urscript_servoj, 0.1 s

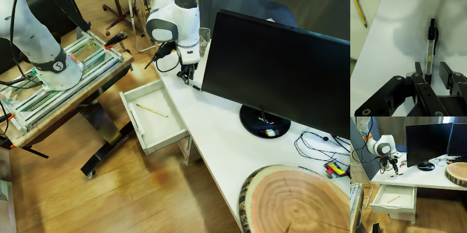R joints 67 34 -18 -132 18 168 31, 369 -378 36, -1 -13 -99, 100 9 -2, 32. Camera -67 -695 733, 33 31 -89, 67 -74 -1
servoj([1.1710, 0.5948, -0.3071, -2.2952, 0.3167, 2.9280, 0.5327])
rq_move(163)

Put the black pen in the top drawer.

servoj([1.1155, 0.6493, -0.2550, -2.2653, 0.3352, 2.9815, 0.4961])
rq_move(162)
